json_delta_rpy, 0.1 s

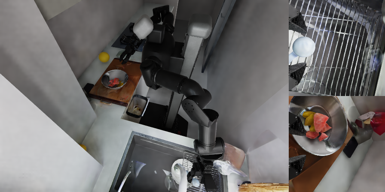R 358 -132 398, 50 50 -71, 71 -71 0, 41. L -410 594 185, -9 34 -94, 97 24 0, 62. Camera -134 786 1182, 18 -60 -78, -96 -28 0

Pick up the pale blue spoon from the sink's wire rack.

{"right": {"grip": 0.43}, "left": {"position": {"x": 0.3, "y": -0.5, "z": -0.1}, "rotation": {"roll": 0.2, "pitch": 0.0, "yaw": 0.0}, "grip": 0.20}}
